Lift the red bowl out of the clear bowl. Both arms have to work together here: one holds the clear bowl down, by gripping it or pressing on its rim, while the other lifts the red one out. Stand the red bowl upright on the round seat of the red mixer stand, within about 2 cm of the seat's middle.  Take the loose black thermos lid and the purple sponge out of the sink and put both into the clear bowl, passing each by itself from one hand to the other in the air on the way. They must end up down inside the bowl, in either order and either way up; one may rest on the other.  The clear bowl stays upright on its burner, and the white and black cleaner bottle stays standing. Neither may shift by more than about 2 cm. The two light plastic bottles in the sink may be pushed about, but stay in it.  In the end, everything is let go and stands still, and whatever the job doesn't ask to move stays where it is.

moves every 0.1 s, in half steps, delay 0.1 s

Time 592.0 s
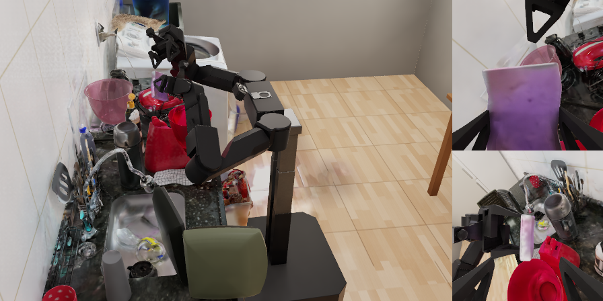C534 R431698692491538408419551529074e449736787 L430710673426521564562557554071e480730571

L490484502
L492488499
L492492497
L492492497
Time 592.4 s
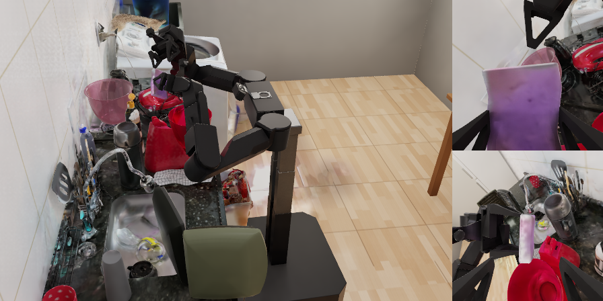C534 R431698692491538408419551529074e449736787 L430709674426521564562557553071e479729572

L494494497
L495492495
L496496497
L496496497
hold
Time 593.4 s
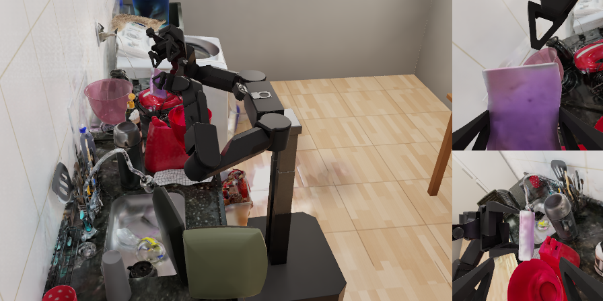C534 R430697691490537408420552530070e448736785 L429708673426520564562557554071e479728572

R497520453502500502485
R498532433502498500489
R502536436504496499495
R503530454504498501496
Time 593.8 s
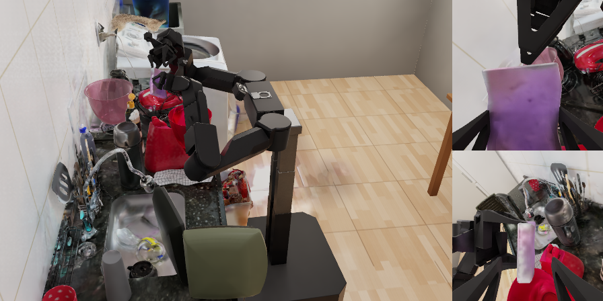C534 R429701680490537408420552530056e445737780 L429708673426520564562557554071e479728572

R501518470e486512475
R503514480e489512482
R508510485
R507502497500498502460
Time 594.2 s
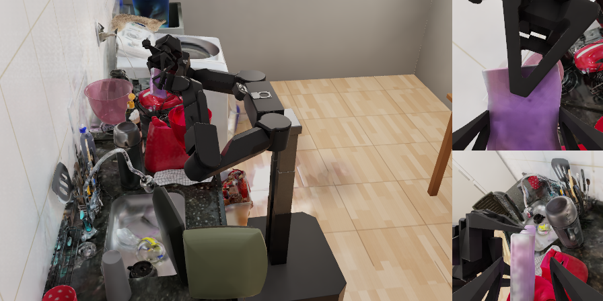C534 R428704677490538408420552530052e443738776 L429708673426520564562557554071e479728572

R506500501500498502460
R506502501500500502463
R506502501500500502482
R506502499500498502482
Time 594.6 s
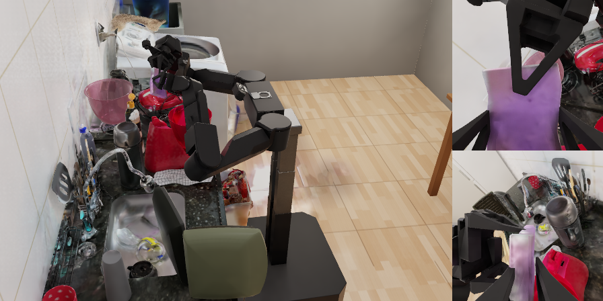C534 R428704677490538408420552530019e443738776 L429708673425520564562558554071e479728572

R506502499500498502482
R506502501 L500504500500500500530
R506502501 L498504500500500500531
L500504500500500498523
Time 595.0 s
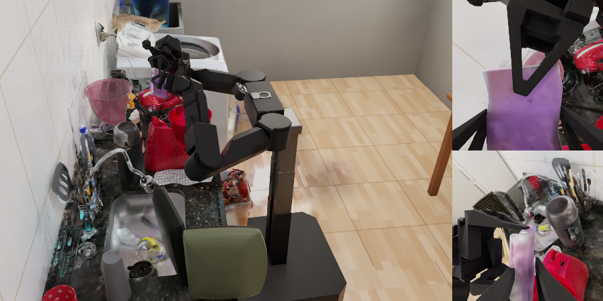C534 R429704677490538408419551530019e443738776 L429708673426520564562558554096e479728572

hold
hold
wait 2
L511498492
L523494483
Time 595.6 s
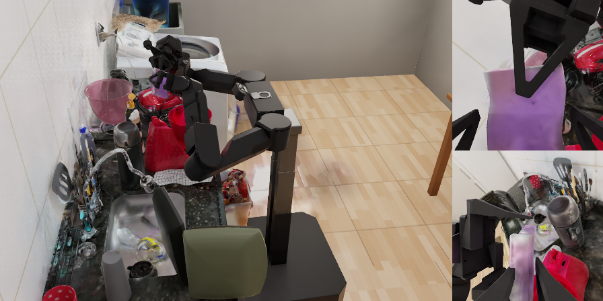C534 R429704677490538408419551530019e443738776 L429708673426521564562557554099e481729571

R484498514507506497490 L535490459504496501500
R467498527511514494490 L546484440508492501500
R454490535511520496490 L548484437508492501500
R450482547515522496490 L534488437510490500500
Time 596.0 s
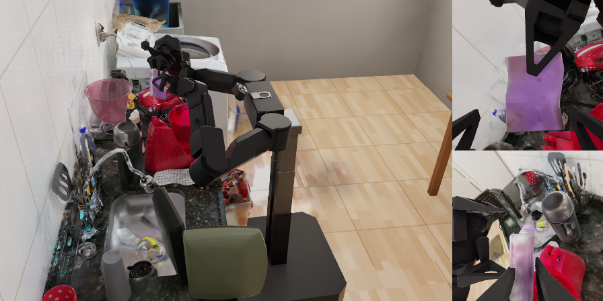C534 R425705680487544411423552537019e444736778 L435706663423519561560553559099e487730566

R445482552517524495490 L517492432515486496500
R436484557517528495490e535432536 L501498427517480495500e539536470
R438486559517528493490e537430536 L495502426519478493500e534538475
R440488561518528491490 L493500432521480495500
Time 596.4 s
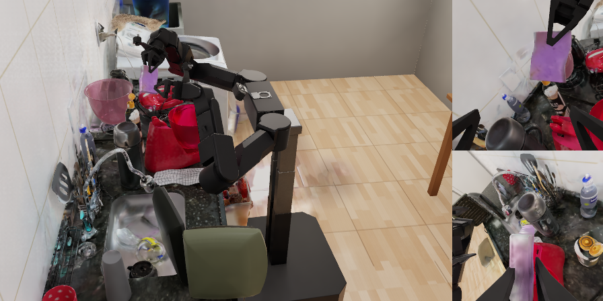C534 R414704691476557422434549557019e449726783 L435704648415515551552540575099e496734559

R440488559515528492490 L489498427519480493500
R436494559517530493490 L487500429519478493500
R440492561517530493490e536434514 L483498428521478493500
R440492559515532492490e539430512 L479502428522478491500
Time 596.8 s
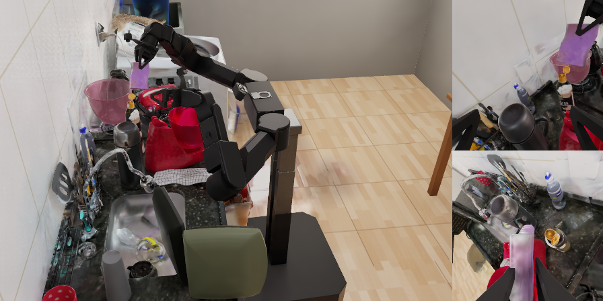C534 R404705699468567433447546571019e453717785 L433703636410513541544528585099e501738556

R441494568517534493490 L476502421522476491500
R440504561515532492490 L476502423522476491500
R440510557516532490490 L476502423524476490500e513524494
R443510554517532493490e521448485 L475502425524478492500e509524495
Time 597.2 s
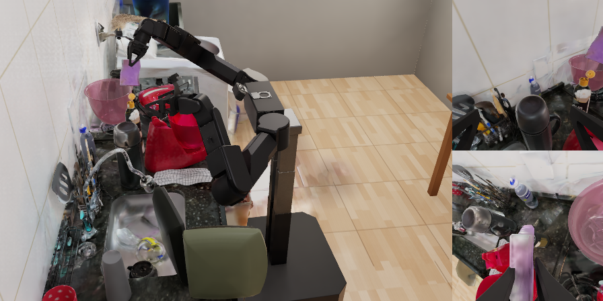C534 R393708711461577449466539586019e457708785 L428704622405514528530512595099e505740554

R445506550517532495490e520442479 L473502425523478494500
R450510547519532493490 L474504423524478492500
R448518544517532493490 L474502419524476492500
R449526543517532493490 L474506419524476492500
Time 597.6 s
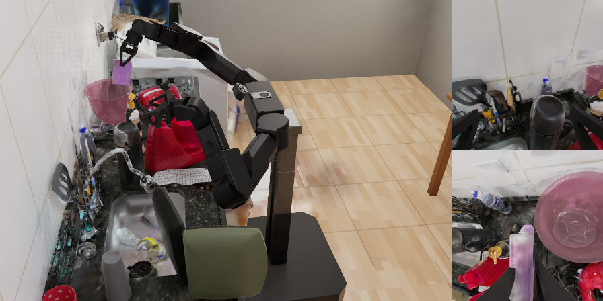C534 R381714722457585471490528596019e458700779 L422704606402516515514492599099e506743553

R450524545519532493490e503458456 L476508421524476492500
R455528541519532493490e504458452 L476510419526476492500
R457526544519534495490 L476508421526478492500
R462536536517530497490 L476512421526476492500
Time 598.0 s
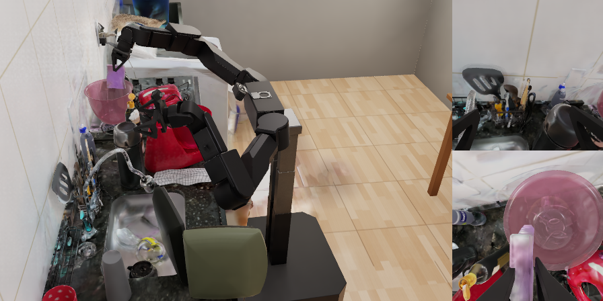C534 R373721729458590488509517598019e457696772 L417705594402519504500477597099e507744553

R464548533519528493490 L476514423526476492500e491516505
R471562528520526491490e484492449 L475518427526478492500e487518506
R474574522518526491490e480496444 L472518431528480492500
R484570522520524491490 L472522433526480492500
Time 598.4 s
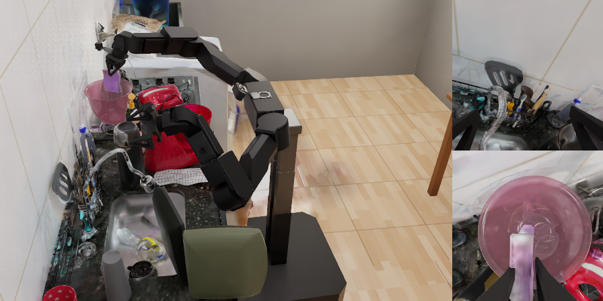C534 R368734735462592509530503595019e452696763 L412709577404526491481459589099e505746554

R485564520519524493490 L473522429528478492500
R486572514520520489490 L472526433528478490500
R486576512522518487490 L472528433528478490500
R488568512522518489490 L474528433526478492500
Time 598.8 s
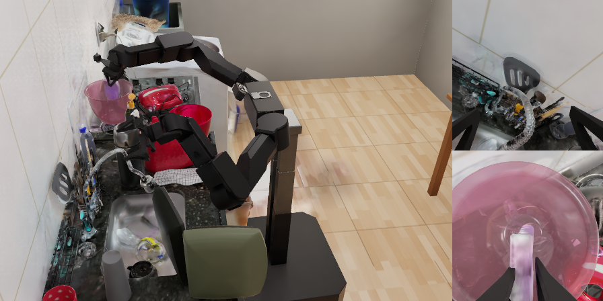C534 R366746737471593523541490591019e448699755 L408714566407534484467446577099e503746555

R488560512520516489490 L476532433526476492500
R491550509515510492490 L476534435526476490500
R491544507511508496490 L475534439526478490500
R495532505507504497490 L479536442526478490500
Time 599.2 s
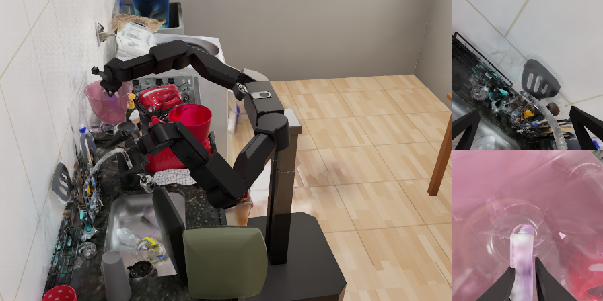C534 R365759738480592534546479586019e443705747 L403723552414546476449436558099e498746557

R493524503 L480542444524478490500
R496514501 L480548446522478487500
R496510499 L482550449522478487500
L483552453522478487500e469504519
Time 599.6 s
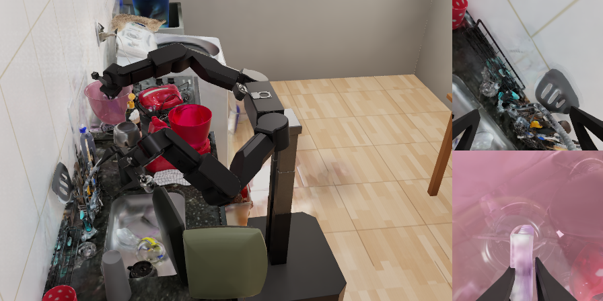C534 R364762738481592535546477586019e442708746 L400731543422556473438433541099e494746559

L485558457521480485500e469504519
R498496500502502500529 L485566467523482483500
R498496500502502500529 L491570464519480483500
R498496498502500502524 L497566467515482482500
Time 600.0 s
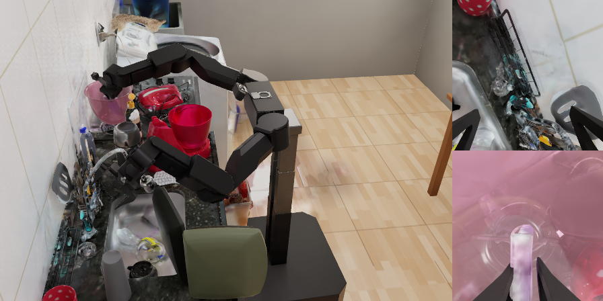C534 R364762738481592535547477585041e442708746 L397744536432568471426436523099e489746562

R500496500500500500505 L496570475513484480500
L497570479511484480500
R503484496 L500570486509484481500
R505470493 L506572491505486479500
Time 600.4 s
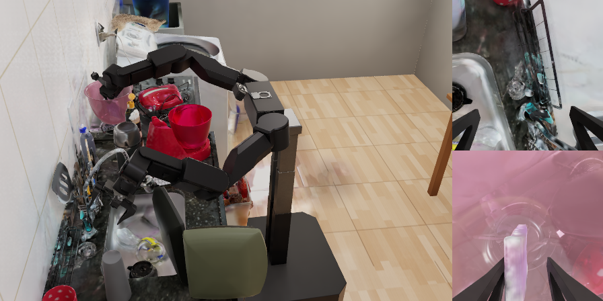C534 R365762737482592535547477585046e442707745 L397759531447579470416447508099e485746565

R506462489 L507576495503488478500
R506444491499500506500 L514576498503490478500e484526514
R507432495496498510500 L520582501501494478500
R508432499495496507500 L519588507505496481500
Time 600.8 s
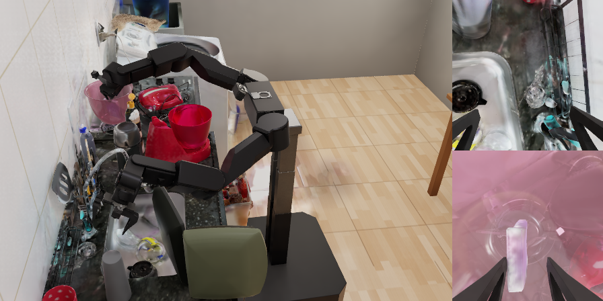C534 R366754735480592534547478586046e444703746 L400772530461586467409459502099e482749567

R515432504491494507500 L524580502503496478500
R518426517487494508500 L526576500501498478500
R519420521484494510500 L527576498499498478500
R518424517484494510500 L531580499500498476500
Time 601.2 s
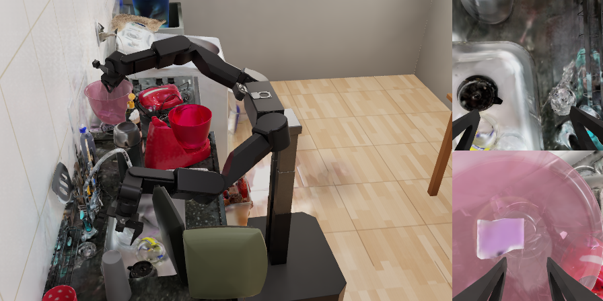C534 R368743737475592528545485588046e448697750 L404785531472591468404471501099e482752568

R517434509485492508500e537458534 L531578497502496476500
R517440509485494508500e536462528 L529576496501496478500
R512448514495498507500 L532574501501496478500
R510472512 L534568503501496478500
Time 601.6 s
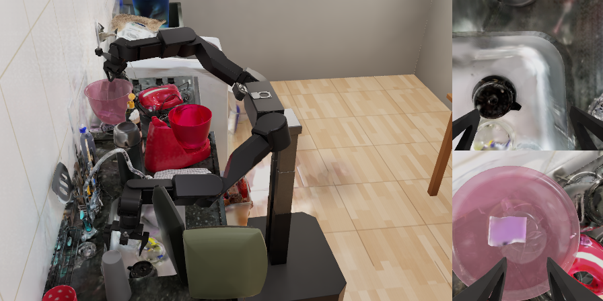C534 R370732738469593519541495591046e453692755 L410798531486594469401485498099e481756569

R507490507498500500500 L532558503499496482500
R507492505496498499500 L524546502500496486500
R507492507 L514530502500498490500
R507490507 L514522504499498492500
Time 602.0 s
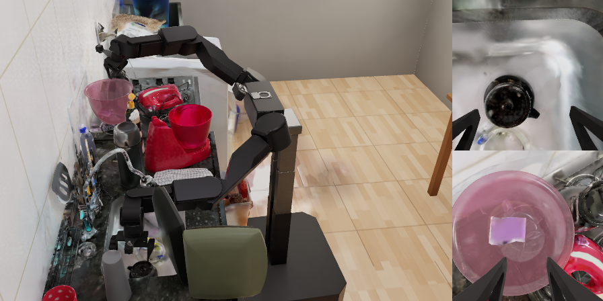C534 R370732739469593519541495591046e454691756 L415807531497595470400495495099e481759570

R505490505 L513522506501500494500
R506490503 L514524502501500494500
R506490503 L512520502499500494500
R506490503 L512514502
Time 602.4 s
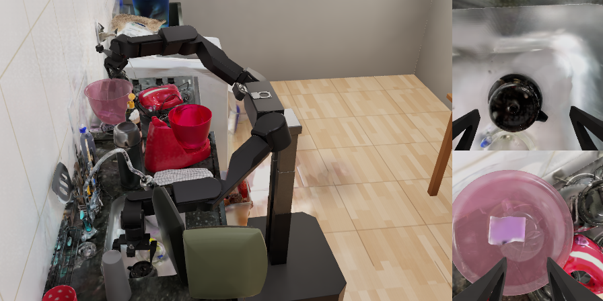C534 R370731739469593518541496591046e455691757 L417811532501595470400499494099e481760570

R504496503 L510512502499500496500
L510514500499500496500e502496498
L512510498499498496500
L511502492
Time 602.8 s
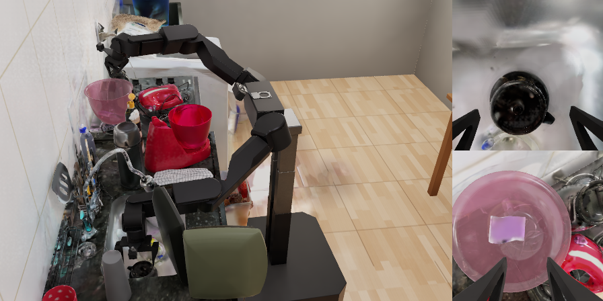C534 R370731739469593518541496591046e455690757 L419814533504596471400503493099e481760570

L505498493
L503498496
hold
L500496498
L501496496
L501496496
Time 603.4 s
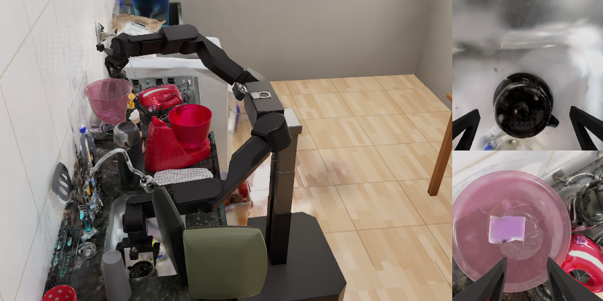C534 R371731739469593518541496591046e455690758 L420814532505595470400503493099e481760570

hold
hold
hold
hold
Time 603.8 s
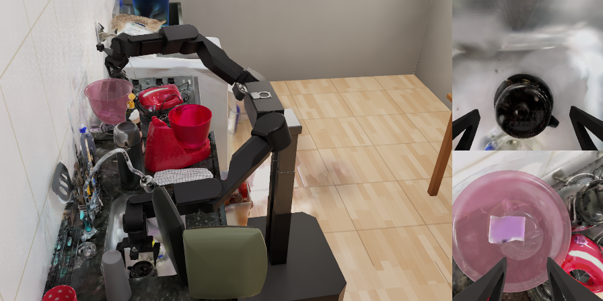C534 R371731739469593518541496591046e455690758 L420814532504595470400502493099e482760569

L504506499500504498500
L509510497500506498500
L511510492497506491500
L512512488496508487500
L507520495495498495500
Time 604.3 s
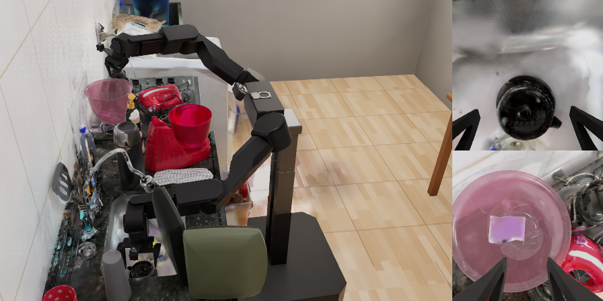C534 R371731739469593517541496591046e455690758 L422814530507594467400506498099e483761569

L504526501495488505500
L500532514501492506500
L497534520503496505500
L493526519
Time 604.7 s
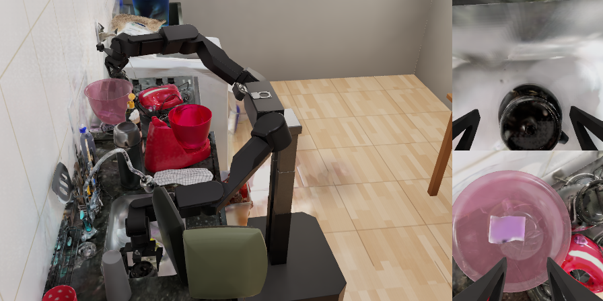C534 R371731739469593517541496591046e455690758 L423817529506593464400503491099e483763569

L491522521505500505500
L493520519
L495522517
L495522517
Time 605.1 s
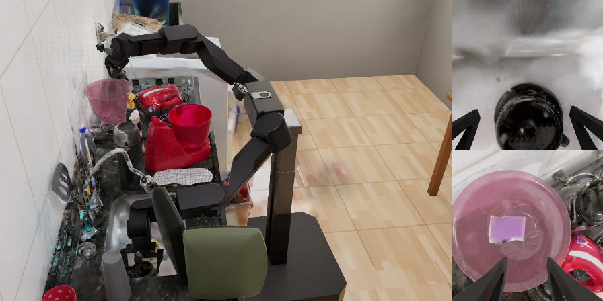C534 R371731739469593517541496591046e455690758 L423820529504594465400501491099e484766569

L493520519
L493516517
L494512515
L496512514
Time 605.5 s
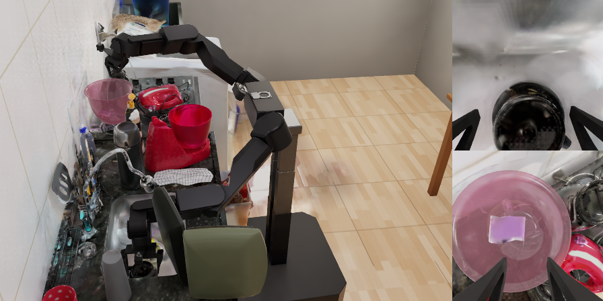C534 R371731739469593517541496591046e455690758 L422821530504594465400501491099e484767569

L496512514502500500471
L496512514502502500471
L496508512502502500484
L499506506502500500494
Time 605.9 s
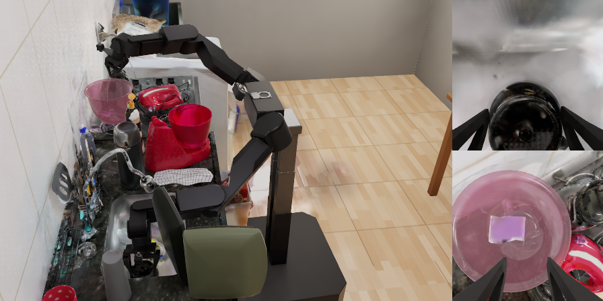C534 R371731739469593517541496591046e455690758 L422821531503594465400500491078e484767570

L499506504502500500493
L499506504502500500493
L501506504502500500504
L501506504
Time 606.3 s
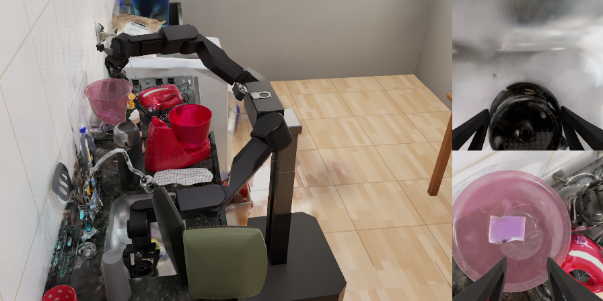C534 R371731739469593517541496591046e455690758 L422821531503594465400500491078e484767570

L499506504500500500490
L502506502
L502506502500500498504
L502506502
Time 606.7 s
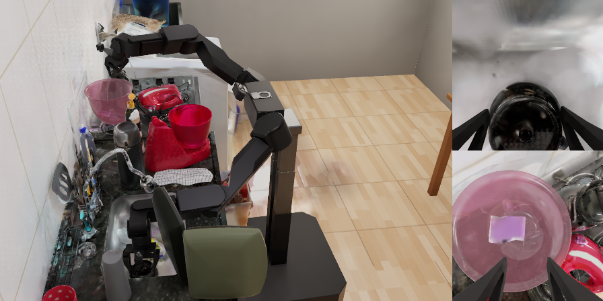C534 R370731739469593517540496591046e455690758 L422821531503594465400500491077e484767570

L502506502
L502506502
L502504502502500500523
L502506502502500500523
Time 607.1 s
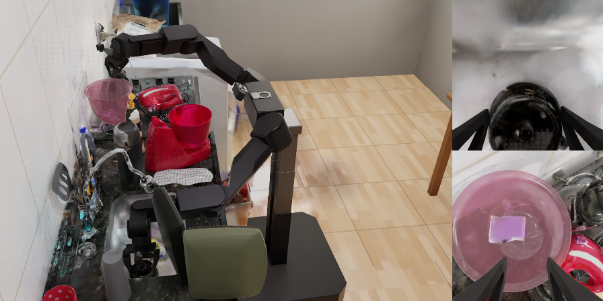C534 R370731739469593517540496591046e455690758 L422822532503594467400500491091e484768570

L502502498498500498515
L499494496
L497492493
L501494494
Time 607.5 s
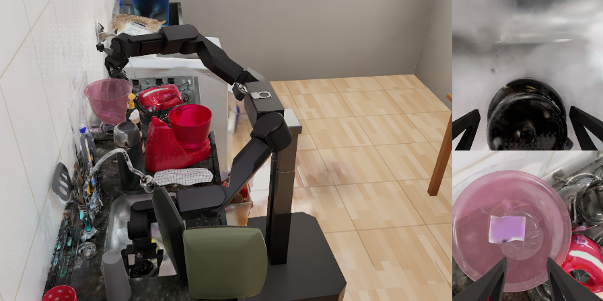C534 R370731739469593517540496591046e455690758 L422823533504594467400501491099e484768570

L501494494
L498496498498498502500
L500498500500494502500
L499504508500492500500
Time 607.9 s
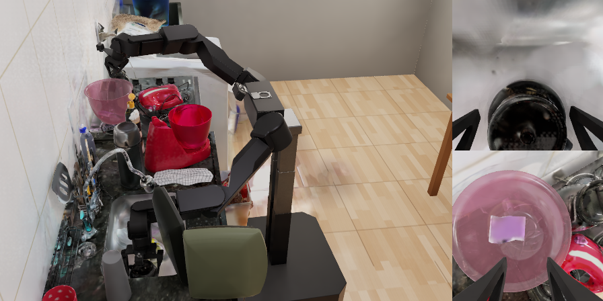C534 R370731739469593517540496591046e455690758 L423823532504594466401501489099e483768571

L496506514500490500500
L494506515502492502500
L494502509502492502500
hold
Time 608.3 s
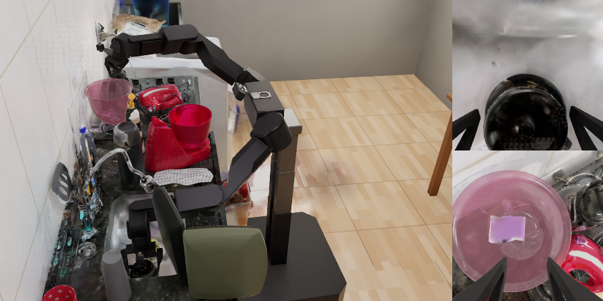C534 R371731739469593517540496591046e455690758 L422824534506594467401500484099e482769572

hold
hold
hold
hold
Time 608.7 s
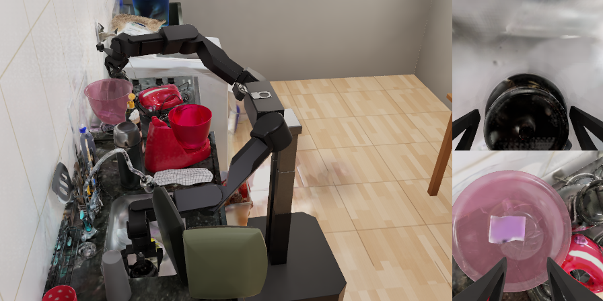C534 R371731739469593517540496591046e455690758 L422824534506594467401500483099e481769572

hold
hold
hold
L500502502500500500471
L500502500500500500471
